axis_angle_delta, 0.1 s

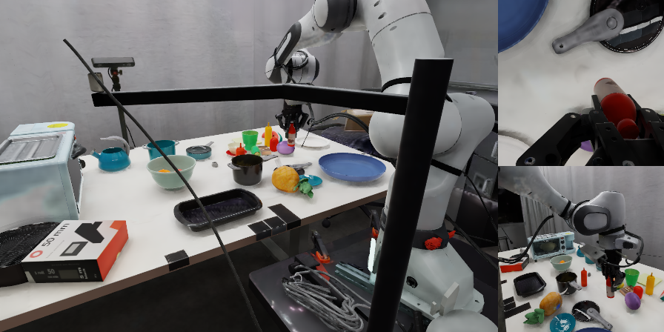R 664 -166 120, 0 0 -100, 23 97 0, 30. Camera -338 570 485, 82 -44 -38, -48 -88 0

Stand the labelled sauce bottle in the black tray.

position: 0.2 0.1 0.1; rotation: -0.43 0.06 -0.90 0.5; gripper: 0.0
